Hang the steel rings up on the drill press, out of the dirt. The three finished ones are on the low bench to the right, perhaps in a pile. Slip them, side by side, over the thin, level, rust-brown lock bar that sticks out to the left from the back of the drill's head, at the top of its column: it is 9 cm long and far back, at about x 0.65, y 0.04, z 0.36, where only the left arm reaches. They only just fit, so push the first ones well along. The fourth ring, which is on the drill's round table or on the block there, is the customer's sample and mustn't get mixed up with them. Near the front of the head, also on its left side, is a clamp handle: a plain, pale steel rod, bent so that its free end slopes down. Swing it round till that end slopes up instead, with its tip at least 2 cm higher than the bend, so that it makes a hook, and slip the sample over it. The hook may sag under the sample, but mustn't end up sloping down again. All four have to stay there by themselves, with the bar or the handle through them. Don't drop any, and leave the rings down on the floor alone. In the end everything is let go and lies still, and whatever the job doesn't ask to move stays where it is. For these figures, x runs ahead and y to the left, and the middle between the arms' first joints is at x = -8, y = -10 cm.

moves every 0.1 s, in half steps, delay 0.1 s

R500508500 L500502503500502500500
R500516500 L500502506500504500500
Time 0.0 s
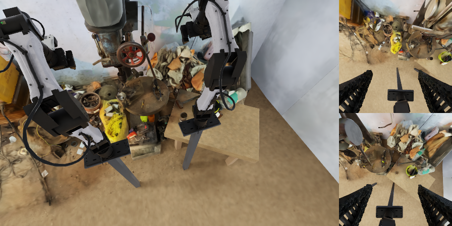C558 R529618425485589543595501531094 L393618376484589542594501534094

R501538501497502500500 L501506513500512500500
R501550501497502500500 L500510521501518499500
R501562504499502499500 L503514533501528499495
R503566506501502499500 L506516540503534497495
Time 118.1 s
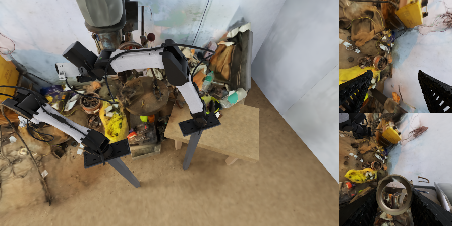C558 R399629392432547556494420560054 L301716394447552567481416551093

R480466507500500521490
R481466506500500521490
R481468506500502518490
R484472503501502516490
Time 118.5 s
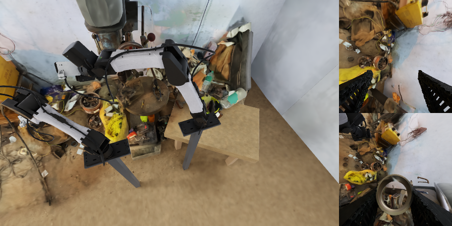C558 R398628392431545556496420560054 L301716394447552567481416551093

R489478502501500513490
R493480501501500510490
R496484501500500508490
R500490500
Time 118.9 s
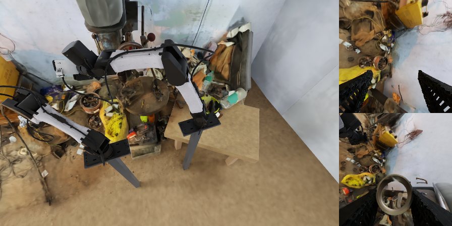C558 R397626393428541556501420559054 L301716394447552567481416551093

R501496499
hold
hold
hold
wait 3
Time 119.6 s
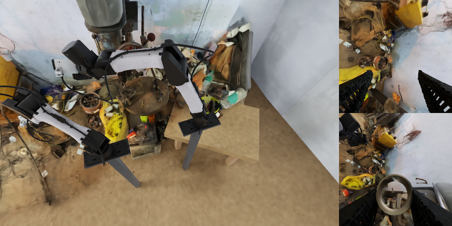C558 R396625393428540556502420560054 L301716394447552567481416551093

hold
R503496500
R503496500
R503496500
R503496500
R503494500
R503494500
R503494503
R503496506
R502498514
R502500520
R501502528
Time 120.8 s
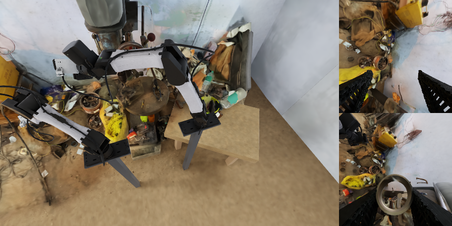C558 R397626394428541556502420560054 L301716394447552567481416551093

R500504533501500499490
R500504535
R498506534501500499490
R500510530504504499490
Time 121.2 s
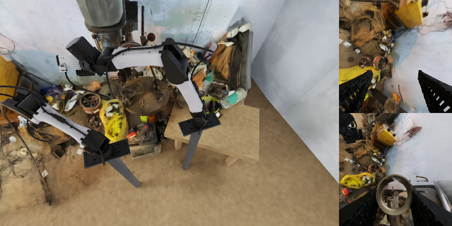C558 R398627400430542558503421561054 L301716394447552567481416551093

R500514527506506497490
R502520523507508496490
R507524526509512495490
R513530532509516495490
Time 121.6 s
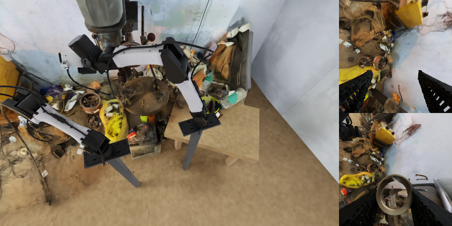C558 R399627403431541559505421561054 L301716394447552567481416551093

R518530538512520495490
R521528541512520495490
R520526544512522495490
R520522544513522496490
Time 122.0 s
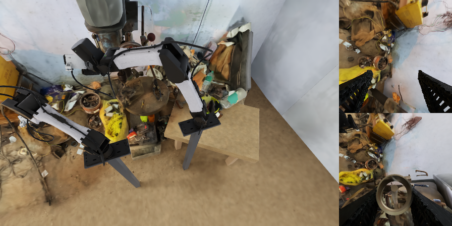C558 R402632407436542564506419559054 L301716394447552567481416551093

R520522544511522498490
R522528542512520495490
R523528541512520495490
R522528539512520495490
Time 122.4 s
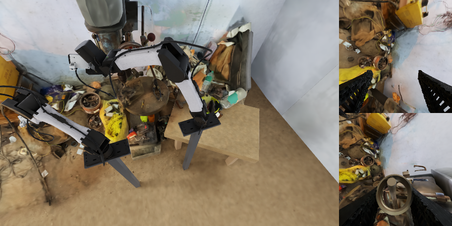C558 R405634412442540570510418556054 L301716394447552567481416551093

R521526538512520495490
R517524533512518495490
R514526530510516493490
R510526523509514495490
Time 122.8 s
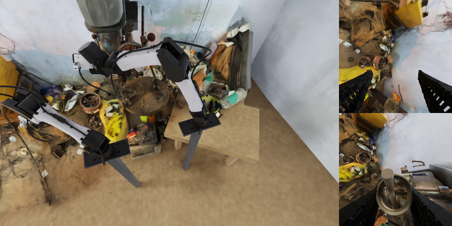C558 R408636416447538575514416553054 L301716394447552567481416551093

R509530522507512493490
R507534520508512490490
R507536520508512490490
R506538522508512490490
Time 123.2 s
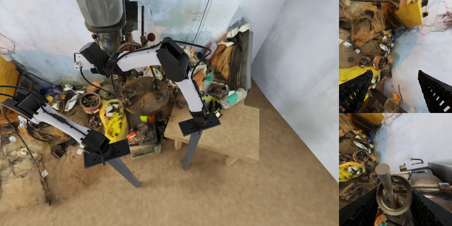C558 R410636418449537578516415551054 L301716394447552567481416551093

R509542522506512489490
R507544520506510489490
R506542519506510489490
R502538514505508490490
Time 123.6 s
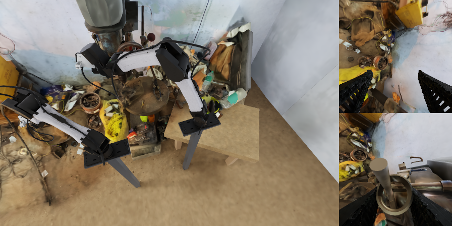C558 R411637420451536580517415549054 L301716394447552567481416551093

R499534511505508490490
R501532510505506490490
R501532510505506490490
R500532508505506490490
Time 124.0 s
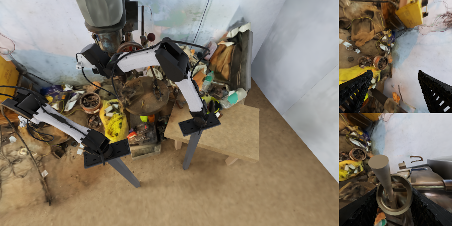C558 R411638420452536580518414548054 L301716394447552567481416551093

R501530507503504492490
R501518504502502493490
R501504501
R500494500
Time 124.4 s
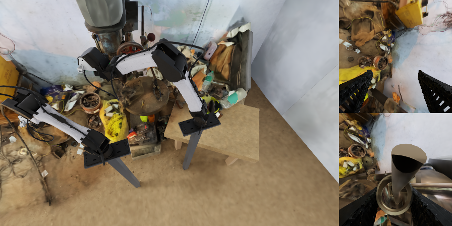C558 R411642421455537582515413547054 L301716394447552567481416551093

R500494500
R500496500
R499496499
R497496500
R497496500
R497496500
R499496499
R499496499
R500496500
R499496499
R499496499
R500496500
R500496500
R500496500
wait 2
R500496500500500500522
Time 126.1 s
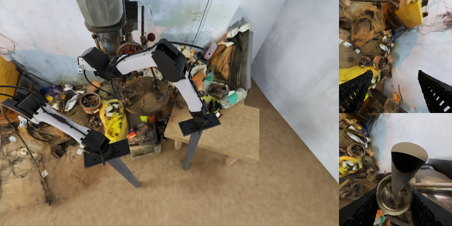C558 R411642421456536582515413547054 L301716394447552567481416551093

R500496500500500500522
R500496500500500500520
R500496500
R500496500
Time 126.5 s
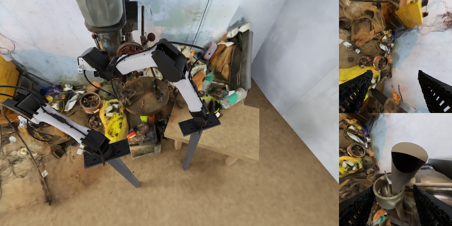C558 R411642421456536582515413547074 L301716394447552567481416551093

hold
R499496499
R499496496
R498494489501502501500
R498492483503504503500
R498490474506506503500
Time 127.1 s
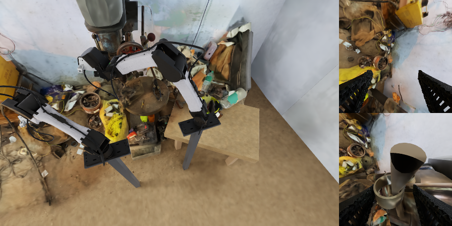C558 R411642421456536582515413547074 L301716394447552567481416551093

R496488466506506503500
R497486455507508505505
R498484450508510506505
R504480448510514508511
